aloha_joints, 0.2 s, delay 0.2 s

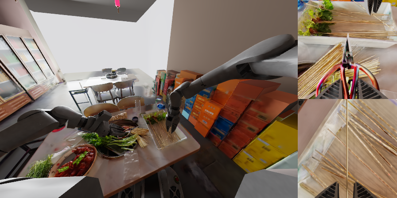R joints 43 -32 -144 -102 15 1 49, 326 -163 88, 0 -1 -100, 56 83 -1, 22. L joints 100 67 -24 -128 -35 39 -52, 265 192 172, 30 -63 -71, -90 -43 0, 20. Base. Camera -120 26 664, 86 -3 -51, -3 -100 0
[1.753, 1.173, -0.417, -2.233, -0.613, 0.672, -0.902, 0.17, 0.759, -0.558, -2.505, -1.781, 0.257, 0.014, 0.847, 0.18, 0.000, 0.000, 0.000]

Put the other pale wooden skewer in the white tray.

[1.753, 1.173, -0.417, -2.233, -0.613, 0.672, -0.902, 0.00, 0.740, -0.550, -2.504, -1.771, 0.252, 0.010, 0.838, 0.20, 0.000, 0.000, 0.000]
